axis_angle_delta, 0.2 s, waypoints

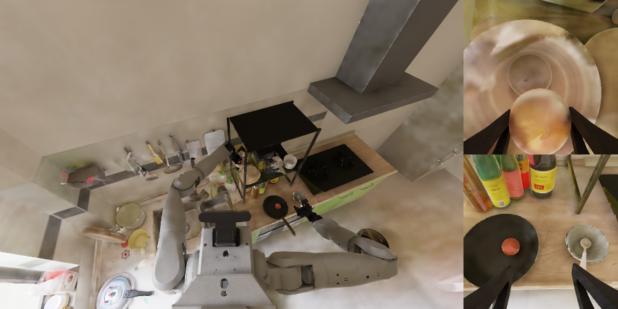R 459 -527 209, 77 27 -58, 33 -94 1, 62. L 782 -70 377, 8 -37 -93, -86 -49 12, 57. Camera -57 -39 1540, 62 1 -79, -1 -100 -3

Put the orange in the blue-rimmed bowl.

right position: 0.0 0.0 0.0; gripper: 6.2
left position: 0.0 -0.2 2.6; rotation: -0.89 -0.45 0.10 3.9; gripper: 5.3
